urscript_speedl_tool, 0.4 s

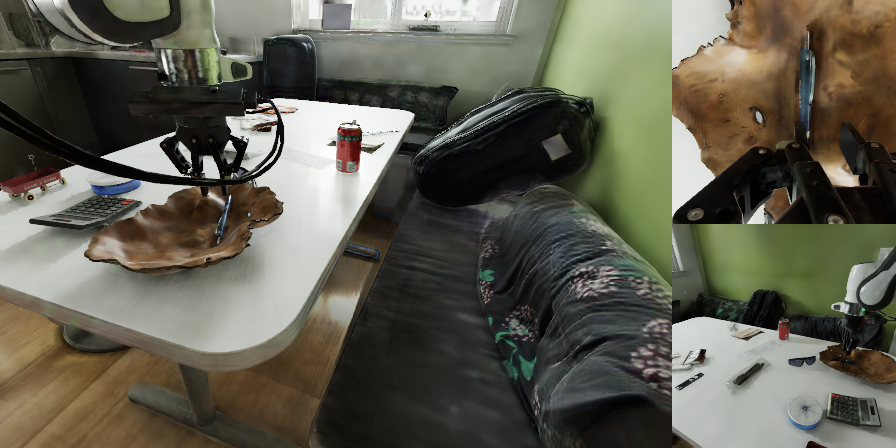R -204 245 524, 2 100 1, -99 2 -10, 32. Camera 327, 2 51 86, 100 -4 0

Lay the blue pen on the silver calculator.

speedl(in_tool([0.005, -0.012, 0.004, 0.00, 0.00, 0.00]), a=5)
rq_move(163)
